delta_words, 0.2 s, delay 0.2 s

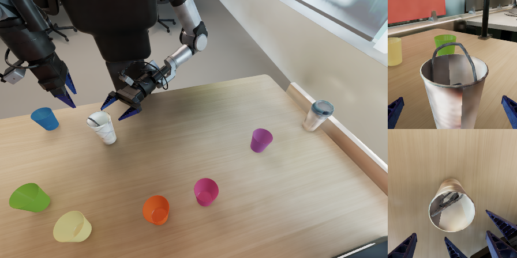R -386 400 455, -1 100 0, -34 0 94, 71. L -320 526 515, -55 3 -84, -84 1 55, 102. Camera 645, 2 77 64, 100 -2 0

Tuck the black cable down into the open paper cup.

R left 6 up 5 near 1 tipaway 0 open 9 L right 10 up 4 away 12 ccw 1 open 1
